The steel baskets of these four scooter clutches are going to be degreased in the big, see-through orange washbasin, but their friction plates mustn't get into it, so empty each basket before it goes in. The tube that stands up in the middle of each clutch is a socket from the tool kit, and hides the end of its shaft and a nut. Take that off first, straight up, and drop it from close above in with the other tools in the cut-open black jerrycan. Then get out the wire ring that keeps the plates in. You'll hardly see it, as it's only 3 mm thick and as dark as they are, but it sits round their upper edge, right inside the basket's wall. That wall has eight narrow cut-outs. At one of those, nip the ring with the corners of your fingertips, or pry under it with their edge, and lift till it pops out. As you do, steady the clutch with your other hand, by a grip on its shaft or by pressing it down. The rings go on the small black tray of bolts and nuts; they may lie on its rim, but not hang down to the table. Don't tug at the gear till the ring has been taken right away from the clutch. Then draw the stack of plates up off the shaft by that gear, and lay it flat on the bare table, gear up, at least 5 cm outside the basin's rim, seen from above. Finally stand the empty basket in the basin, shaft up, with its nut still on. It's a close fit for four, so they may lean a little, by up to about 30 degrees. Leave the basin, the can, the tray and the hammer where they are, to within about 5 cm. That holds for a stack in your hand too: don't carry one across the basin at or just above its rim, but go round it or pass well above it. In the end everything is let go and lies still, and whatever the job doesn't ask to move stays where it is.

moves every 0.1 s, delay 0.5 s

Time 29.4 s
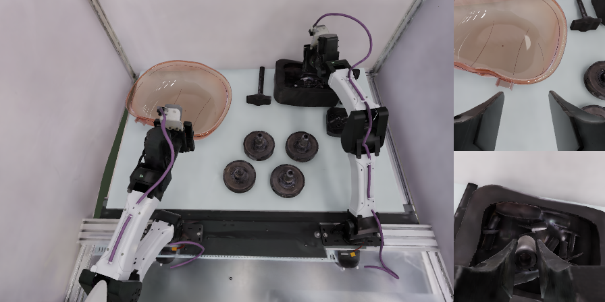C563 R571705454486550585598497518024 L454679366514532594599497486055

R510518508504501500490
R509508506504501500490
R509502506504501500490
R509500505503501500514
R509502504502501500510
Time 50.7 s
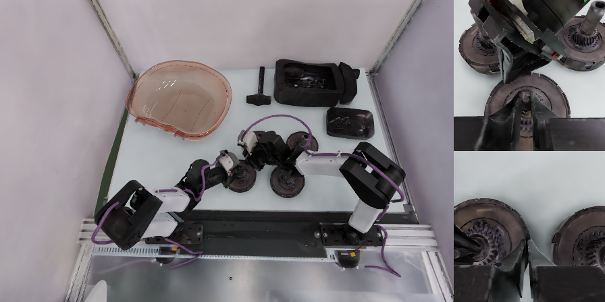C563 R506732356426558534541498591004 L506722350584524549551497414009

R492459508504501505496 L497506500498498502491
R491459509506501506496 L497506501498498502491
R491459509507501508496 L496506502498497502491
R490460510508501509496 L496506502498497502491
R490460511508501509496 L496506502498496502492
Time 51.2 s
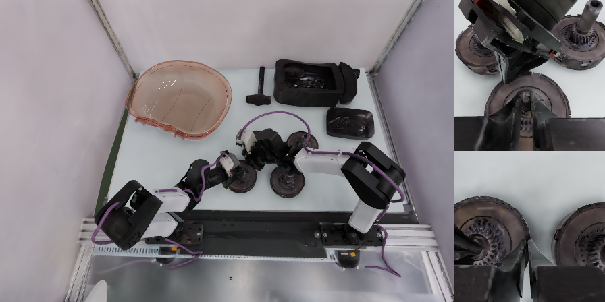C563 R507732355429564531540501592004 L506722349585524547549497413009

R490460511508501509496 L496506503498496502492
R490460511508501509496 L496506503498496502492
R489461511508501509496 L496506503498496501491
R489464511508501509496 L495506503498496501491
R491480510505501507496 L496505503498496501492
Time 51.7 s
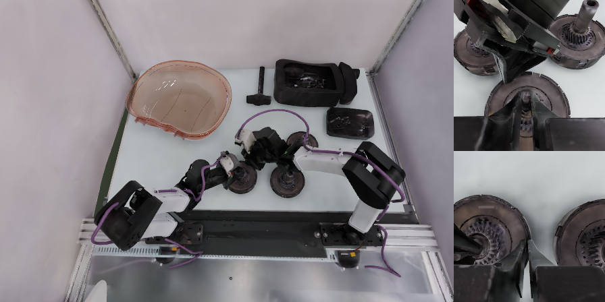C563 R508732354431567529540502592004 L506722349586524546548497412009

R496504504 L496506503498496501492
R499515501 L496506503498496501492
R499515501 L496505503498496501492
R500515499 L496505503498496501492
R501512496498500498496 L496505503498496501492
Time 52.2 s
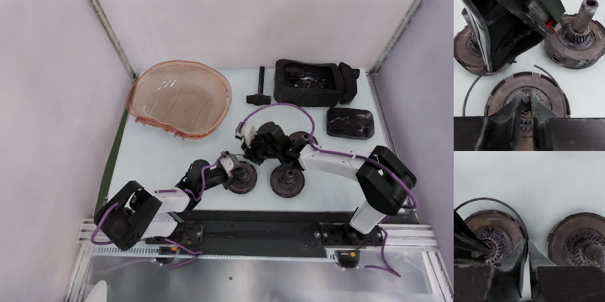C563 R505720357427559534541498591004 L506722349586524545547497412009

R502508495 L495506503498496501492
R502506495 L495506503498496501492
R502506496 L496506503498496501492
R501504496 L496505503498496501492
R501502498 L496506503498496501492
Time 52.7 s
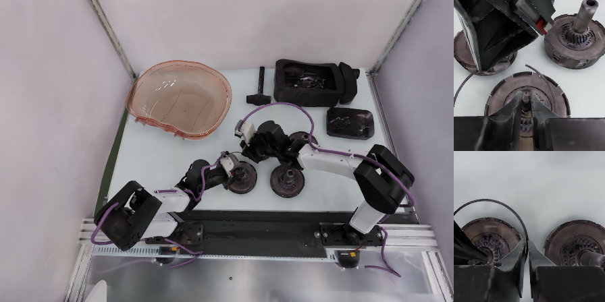C563 R504721358426557535541497591004 L506722349586524545547497412009

R501501498 L496505503498496501492
L495506503498496501492
L495506503498496501492
L496505503498496501492
L496506503498496501492
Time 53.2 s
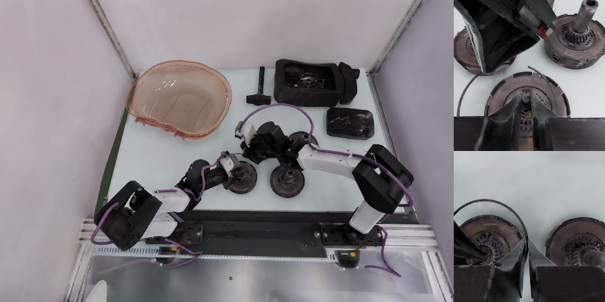C563 R505722358426558535541498591004 L506722349586524545547497412009

L498503503498496501528
L501501503498496501528
L502498503498496501525
L505485508502496497500
L503474509502496496500
L501465508502496496500
L498452506502496497500
R500498501 L497440505502496497500
R499498501 L499434508504497495500
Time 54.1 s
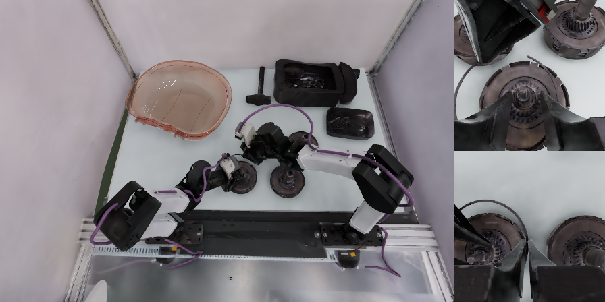C563 R505723357427559534541498591004 L505726347584530545548497412035

R499498501 L496429508504496497500
R499498501 L491430506502495501500
R500495500 L488428503500494503500
R501491499 L486426503501493504500
R503482497 L488436504502493503500
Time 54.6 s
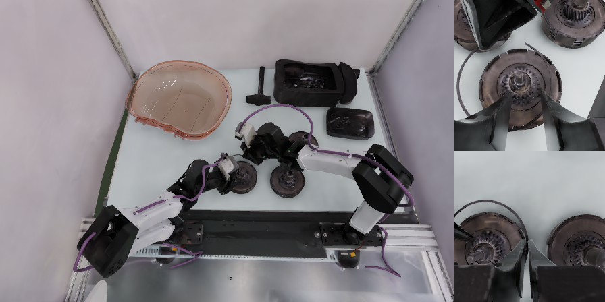C563 R505723357427559534541499591004 L501723343581539544550494413035

R505473494 L491447506503494501500
R509462493 L498456510506495497500
R511455493 L505459515509496493500
R517457498501503501496 L510456520513496490500
R522462502500505501496 L514452524515496487500
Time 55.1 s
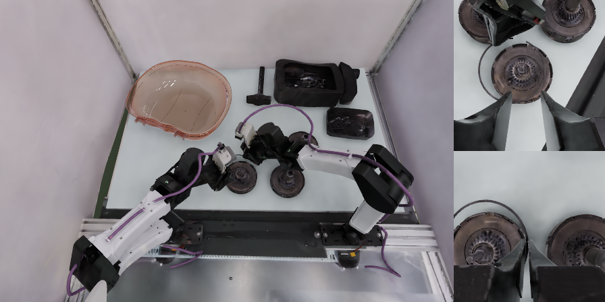C563 R505723357427559534541499591004 L495708339574553542553493415035

R532474508500509500496 L516449527517496486500
R539483514499512500496 L518447528517497485500
R542489516499513500496 L519453528515497488500
R545495515498514499496 L519463525512497491500
R547501513497515498496 L521480523506496498514
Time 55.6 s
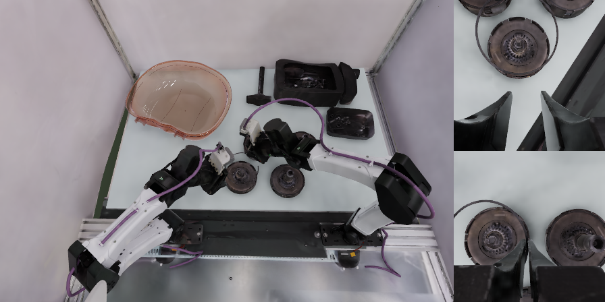C563 R509711354427558535542498591004 L489709334567565537555491417035

R547503512496515498496 L523495522500496504514
R547503512497515499496 L526504522495495508521
R547502513497515500496 L525508522493494511512
R546502512497515500496 L523509520493493512513
R545501513497514500496 L523510519492493512506
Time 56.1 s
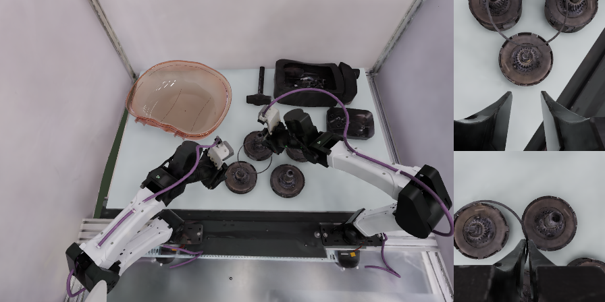C563 R523703360432556547555497584004 L490701338567560543557494418037

R545501512497514500496 L523509519493493512505
R545502512497514500496 L523512518492493513500
R544502511497514500496 L522515517491493513500
R544502511497514500496 L521515515491493513500
R544503511497513500496 L517511512494494509500
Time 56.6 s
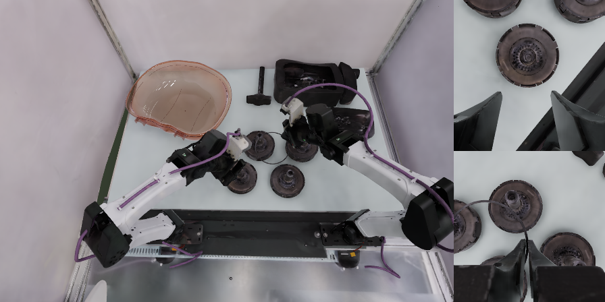C563 R540702367442557559570497571004 L495709343551579533560494421062

R544504511497513500496 L515507509497495506500
R543505512498513500496 L511502506500496501500
R542506512498513500496 L511498506502497498500
R541508513499512500496 L512498507504498496500
R542510514499513500496 L513497508504499496500
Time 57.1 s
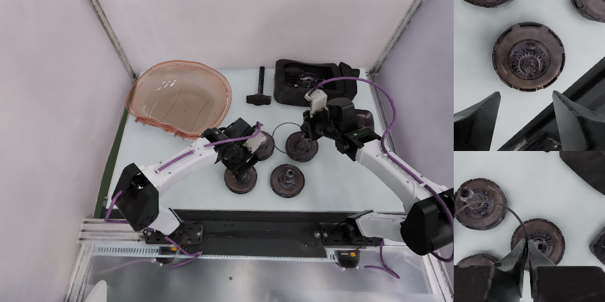C563 R558701374455557569582497556004 L500717347530593521566495425065

R542512516499513500496 L514497509505499495500
R542514517499513500496 L514497509505499495500
R542514518499513500496 L513498509504499495500
R542513519499513501496 L512498508504499496500
R543511519500513501496 L509498507503500497500
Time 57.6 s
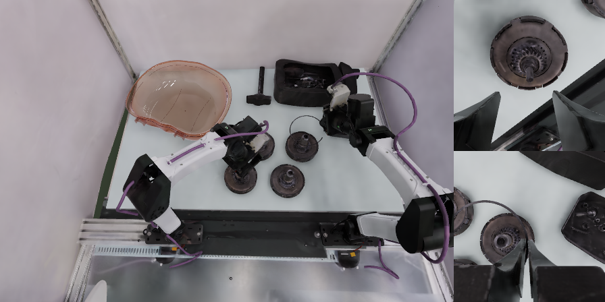C563 R575701380469558576592497539004 L500719346523596516568496427065

R543509521501513501496 L506499505502500498500
R544505522502514500496 L503499503
R544501524503514500496
R545498526504514500496
R546494528505515500496
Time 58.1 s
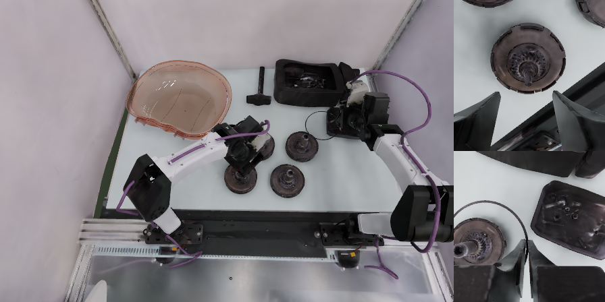C563 R591706385483559579597498523004 L502718348525595519569496428065

R546496527505514500496
R544499526505514500496
R540507524504512500496
R535513522504510500496
R529520520504506500496
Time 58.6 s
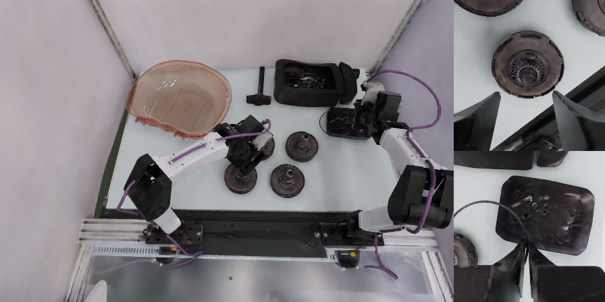C563 R607711390496562578600498506004 L503718349526594521569496428065

R523522518505504500496
R516516515505502499496
R511518511504501499496
R507520508503500500496
R507523506
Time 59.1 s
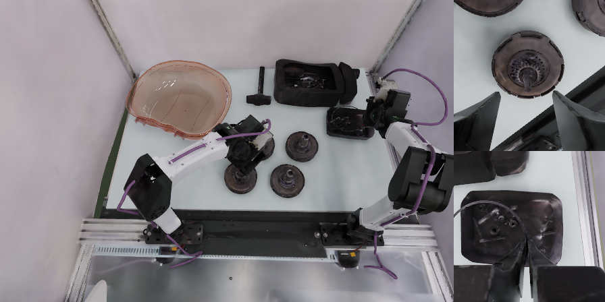C563 R621717396508562578600498491004 L504718349526594521569496428065

R506522504
R503518503
R502514504
R501513503
R501515503
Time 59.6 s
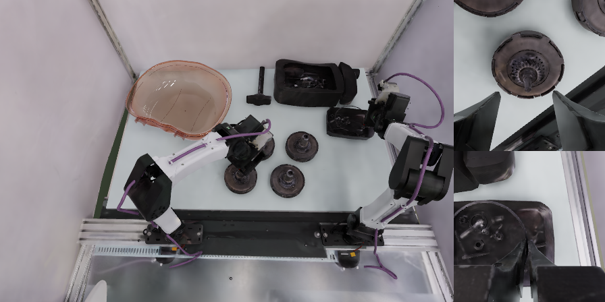C563 R626724399511559580599497488004 L504718349526594521569496428065

R501515501
R501515501
R501514501
R501512501
R500510501
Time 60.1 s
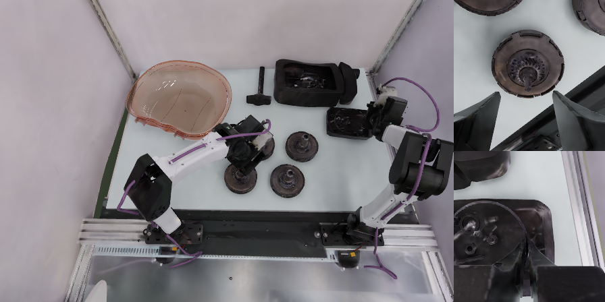C563 R627728400512559580599497487004 L503718349526594520569496428065

R500508500500499501514
R500508500500499501508
R500508500500499501507
R500508500
R500508499
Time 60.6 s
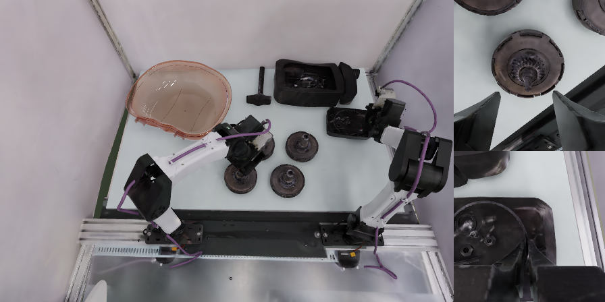C563 R627731400512558580599497487004 L503718348526594520569496428065

R500506499
R500502500
hold
hold
hold
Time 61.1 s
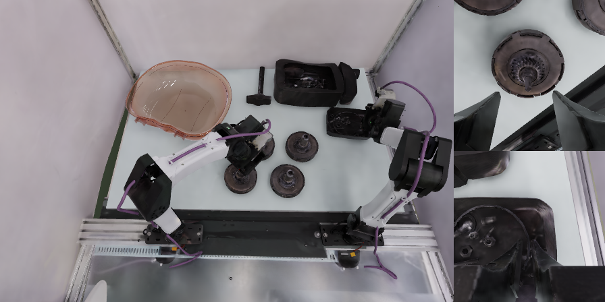C563 R627732400511558581599498488012 L503718348526594520569496428065

hold
R501490500 L500505500
R500481500 L500510500
R500466500 L500517500
R501450502 L500523499
R502436505503500498500 L499527498
R502435505503500498500 L499531499
R500447500 L501533500
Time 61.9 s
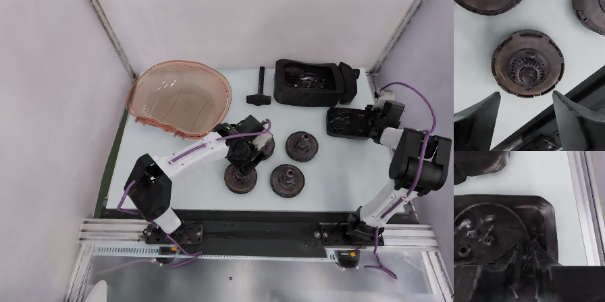C563 R627733400510559580599499488012 L503718349526594520569496428065

R499468497 L501534500
R498482495 L502532500
R498487495 L503525501
R499485498 L503519501502500498500
R500483500 L503513501
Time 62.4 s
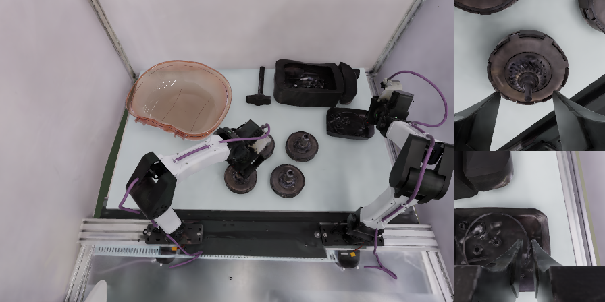C563 R627720401511557581599498488012 L503725348525595519569497428065

R501482501 L501510500
R501481502503500498500 L500508499501500499494
R501484502503500498500 L498508498500500500494
R501491502 L497508497500500500495
L497507497
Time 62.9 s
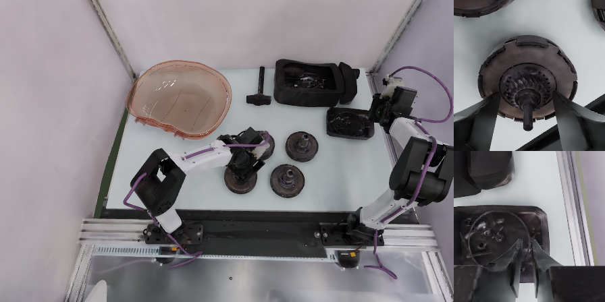C563 R627718400510561579599499488012 L503734348525595519569497427065

R500504500 L497506497
R500504500 L499502499
R500504500 L500502499500500500492
R500504500 L500502499500500500492
R500503500 L499502499500500500493
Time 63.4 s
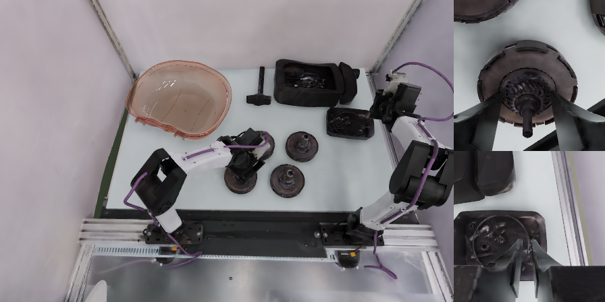C563 R627712401511558581599498488012 L503735348526594520569497427060

R500503500 L498502499
R500503500 L498502499
R500503500 L498502499
R500503500 L498502499500499501460
R500503500 L498502499500499501460
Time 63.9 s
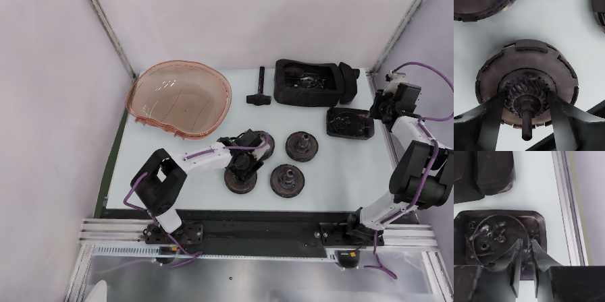C563 R627712400510558581599498488012 L503735348527594521568496427054

R500503500 L497502499500499501460
R500503500 L497502499500500501460
R500503500 L497502499500500501460
R500503500 L497502499
L497502499
L497498499
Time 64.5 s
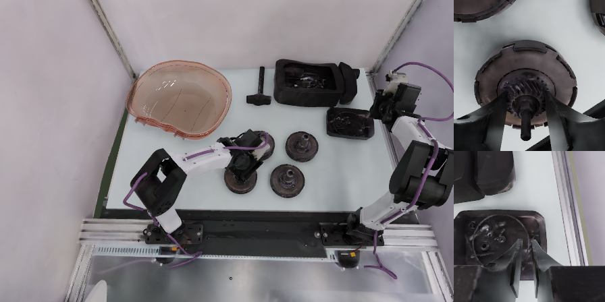C563 R627712400510558581599498488012 L504735348527594521569496427044

L498494500
L498484500
L499474501
L499459501
L501448502
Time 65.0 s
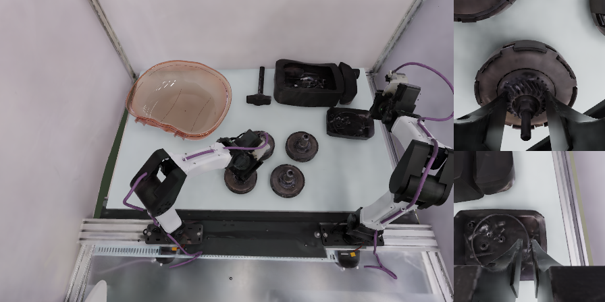C563 R627713400511559580599498488012 L504735348528594521569496427044

L502449503
L502449503
L502451504503500497490
L503450504504500497490
L503450504504500496490
L504453505505500495490
L504457506505500494490
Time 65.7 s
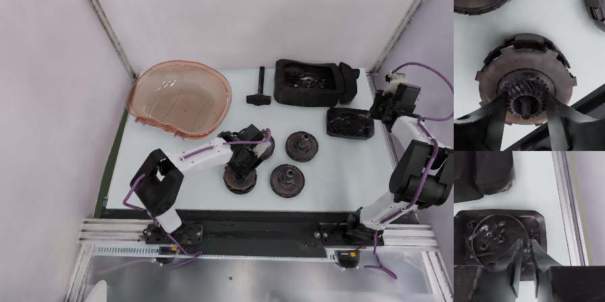C563 R627713401511559580599498488012 L503729347524596517569496428044

L505458506506500494490
L506458506506500494490
L507456506506500493490
L507455507507500493490
L506458507507500493490
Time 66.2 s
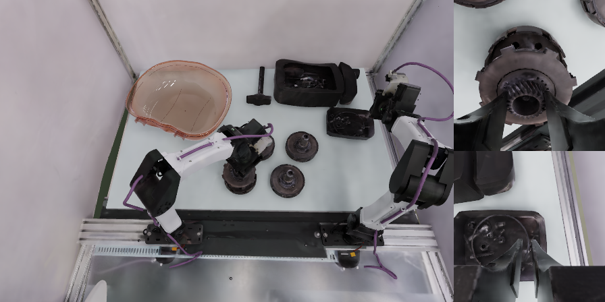C563 R627713401511558581599498488012 L502723347521597515569496428044

L505461506506500493490
L504464506506500493490
L505465506506500493490
L507465506507500493490
L507465506507500493490
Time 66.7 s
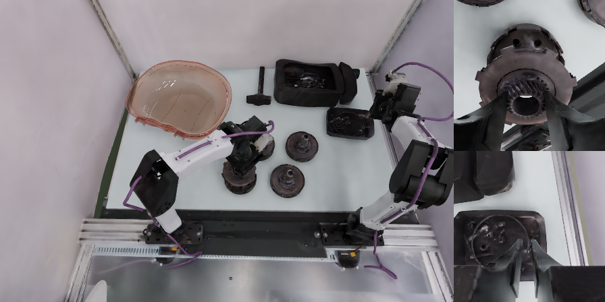C563 R627713401511558581599498488012 L502720347521597515569496428044

L507467506507500493490
L505476506505500495490
L503489504503500498490
L501501502
L500507500
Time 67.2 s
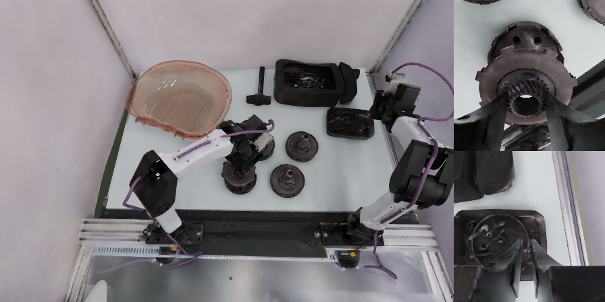C563 R627713400511559580599498488012 L502718347521597515569496428044

L500506501
L501506501
L501506501
L501506501
L501506501
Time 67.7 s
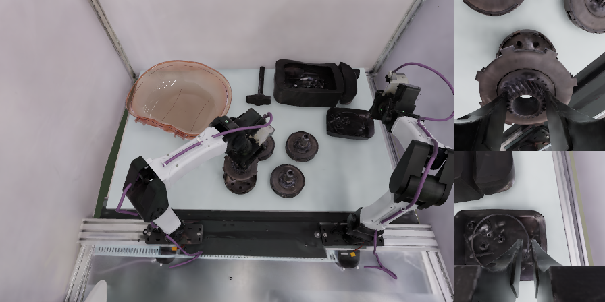C563 R627713400511559580599498488012 L504709348527594521569497427044

L501505501
L501504501
L501502501
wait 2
L499502499
L499502499
